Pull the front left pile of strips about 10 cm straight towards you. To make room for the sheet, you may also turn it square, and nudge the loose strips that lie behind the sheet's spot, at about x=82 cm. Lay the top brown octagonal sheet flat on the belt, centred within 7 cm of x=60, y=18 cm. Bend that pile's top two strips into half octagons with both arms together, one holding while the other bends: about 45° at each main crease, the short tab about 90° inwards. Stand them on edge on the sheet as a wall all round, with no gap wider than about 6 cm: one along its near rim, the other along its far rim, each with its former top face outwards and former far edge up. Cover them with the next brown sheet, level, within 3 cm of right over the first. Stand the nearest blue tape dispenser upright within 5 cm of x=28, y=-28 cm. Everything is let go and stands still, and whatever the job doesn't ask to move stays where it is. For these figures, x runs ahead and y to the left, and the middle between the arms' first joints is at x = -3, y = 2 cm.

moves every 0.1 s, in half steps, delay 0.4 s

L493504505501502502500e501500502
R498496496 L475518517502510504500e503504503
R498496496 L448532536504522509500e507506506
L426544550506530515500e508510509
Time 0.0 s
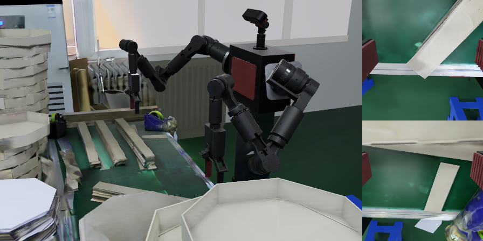C520 R435682786500600498463501593087e468651827 L529682582501600499465501594087e574654571

L410552559506536519500e512514512
L402558565504542520500e512514512
L402560566501544522500e513514514
L406556565500542524500e515514513
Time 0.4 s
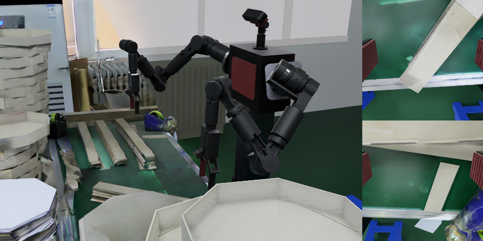C520 R435683786500600498463501593087e468651827 L518686589492600502479496598087e575655572

L416552563497540523500e516514513
L432546554496534521500e514512511
L450536541497528514500e511510510
L472524525499516507500e505506507
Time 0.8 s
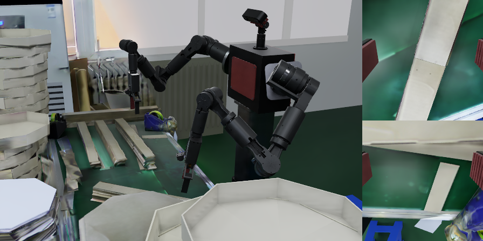C520 R435683786500600498463501593087e468651827 L497696602476597508512495599087e577658575

L490512513e503502503
L502506504
L504506500
L503506501
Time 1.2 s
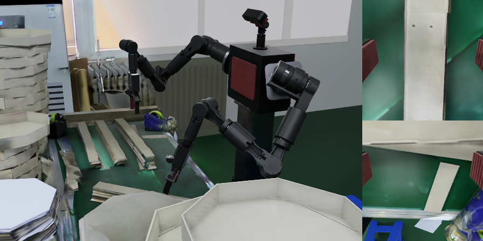C520 R435683786500600498463501593087e468651827 L486702610467594511531500595087e579659576

L503504501
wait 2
L491528504e505506507
L468584507e512516519
L459630507e518524527
L474616505e517520523
L493558503e509510511
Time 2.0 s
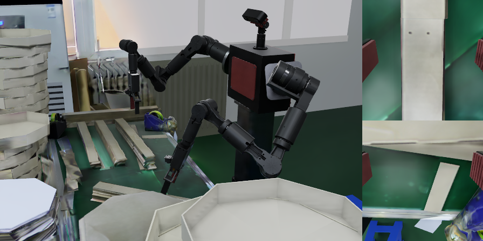C520 R435683786500600498463501593087e468651827 L484705611466594511532500595087e580660577

L500514500
hold
hold
hold
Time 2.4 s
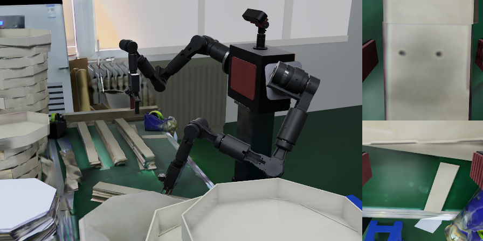C520 R435683786500600498463501593087e468651827 L479726612468594511532500595087e582663581

L500502500
L500504500
L500506500
L500506500
L500506500
L500504500
L500504500
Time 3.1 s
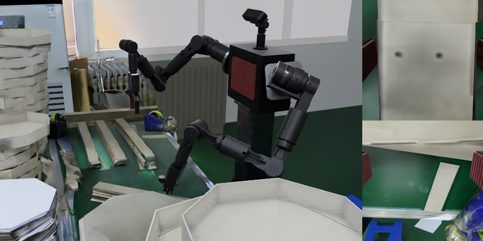C520 R435683786500600498463501593087e468651827 L479725612467594511532500595087e582663581

L500506500
L501506502
L500506500
L500506500
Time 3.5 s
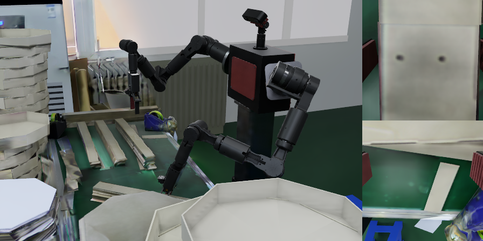C520 R435683786500600498463501593087e468651827 L478726612467594511532500595087e582664581

L500506500
L500506500
L500506500
L502506499
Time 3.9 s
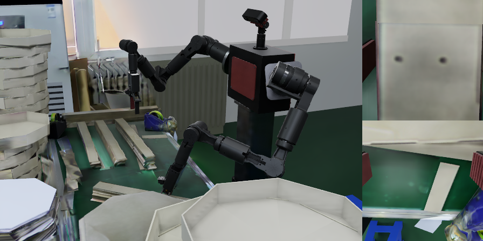C520 R435683786500600498463501593087e468651827 L478727612467594511532500595087e583664581

L503506501
L500506500
L500506500
hold
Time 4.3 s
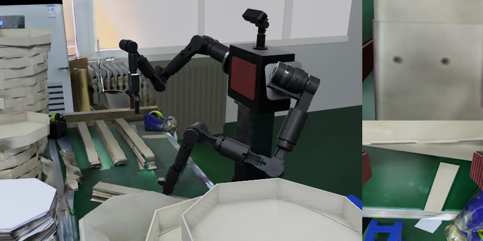C520 R435683786500600498463501593087e468651827 L478728612467594511532500595087e583664581

hold
hold
hold
hold
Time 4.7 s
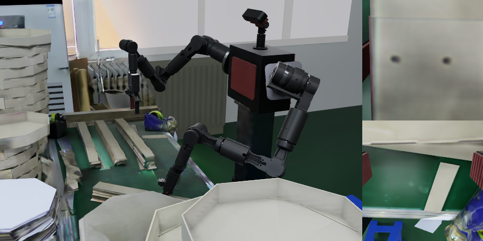C520 R435683786500600498463501593087e468651827 L478729612467594511532500595087e583664582

L500504500
L500506500
L500506500
L500500500
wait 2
L502498499
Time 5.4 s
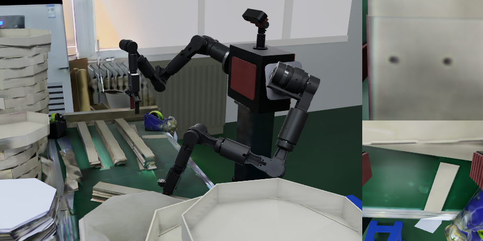C520 R435683786500600498463501593087e468651827 L478730612467594511532500595088e583664581

L502496499
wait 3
L500484500500500500474
L500470500500500500474
L498478501500500500460
L500494500500500500477
L500500500500500500491
L500500500500500500492
L499498498500500500492
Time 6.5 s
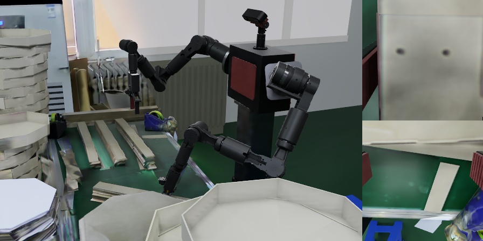C520 R435683786500600498463501593087e468651827 L479727612467594511532500595058e583664581

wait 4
L498494501
L498488501
L511490504500512500490
L522494510500524500490
L516496506500516500490
L516498506501516502490
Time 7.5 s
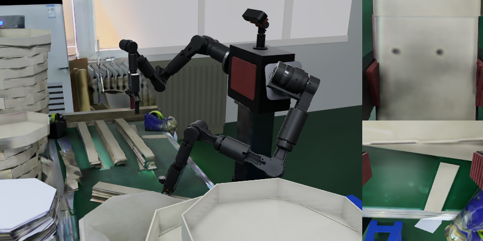C520 R435683786500600498463501593087e468651827 L479726612468594511533500595050e583663580

L521498508501524502490
L518500505500518500490
L518500505500518500490
L521498508500524500490
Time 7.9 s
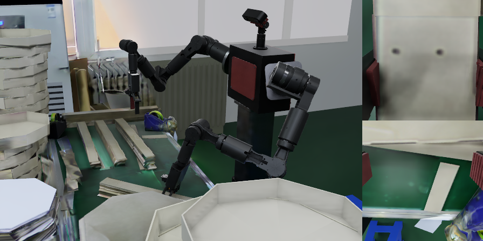C520 R435683786500600498463501593087e468651827 L482725614469594516546500589050e584662578

L518498505500516500490
L518498505500516500490
L524500509500524500490
L516500506500518500490
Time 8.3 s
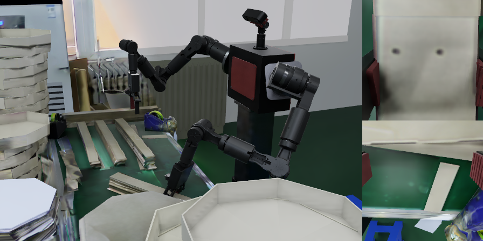C520 R435683786500600498463501593087e468651827 L487725615473594521560500580050e586661576

L518500505500518500490
L523498508500524500490
L516498506500516500490
L516500506500516500490
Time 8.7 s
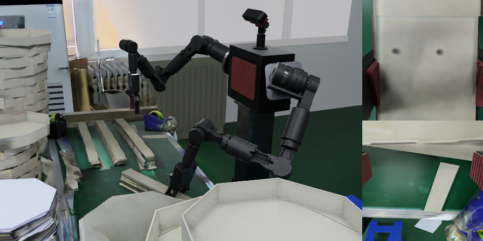C520 R435683786500600498463501593087e468651827 L491725617475594524569500572050e588660574

L524500509500524500490
L518498505500518500490
L516498506500518500490
L522498510500524500490
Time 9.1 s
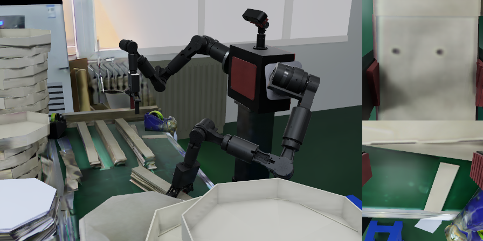C520 R435683786500600498463501593087e468651827 L495725618479594527580500560050e588658571

L516500506502516499490
L516500506502518499490
L522498510500526500490
L516498506500516500490
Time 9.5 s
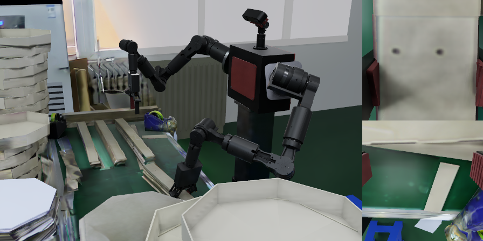C520 R435683786500600498463501593087e468651827 L500725620484594530589500546050e588657570

L516500506500516500490
L522500510500526500490
L514502507500516500490
L503506501
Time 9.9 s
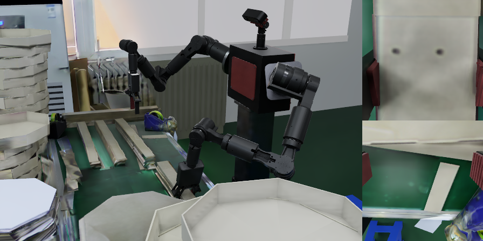C520 R435683786500600498463501593087e468651827 L503725622489594532594500534050e588656569

L499506498500500500521
L500502500500500500521
L500500500500500500518
L500500500500500500507
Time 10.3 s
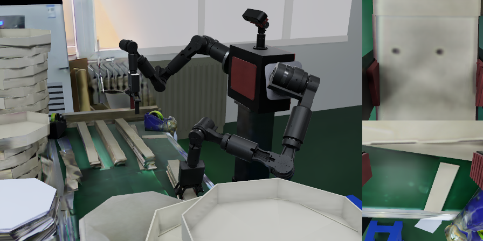C520 R435683786500600498463501593087e468651827 L506726623492594533597500523050e587655568

hold
hold
hold
L500464500
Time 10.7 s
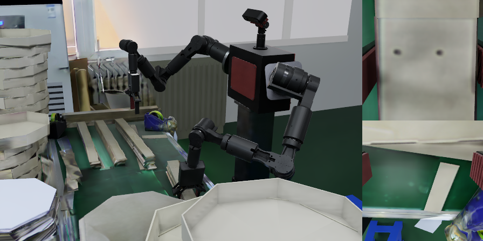C520 R435683786500600498463501593087e468651827 L506726623492594533597500523069e587655568

L500428500
L496402500
L497394499
L482408469500486500473
L466428436499470498473
L459438422500464496479
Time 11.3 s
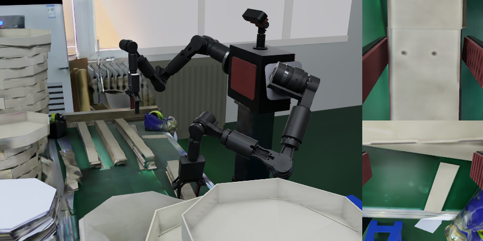C520 R435683786500600498463501593087e468651827 L506717623492594533597500524069e585653566

L462438423500464496500
L462436423501462497506
L462436423499462498500
L462436423501462497500
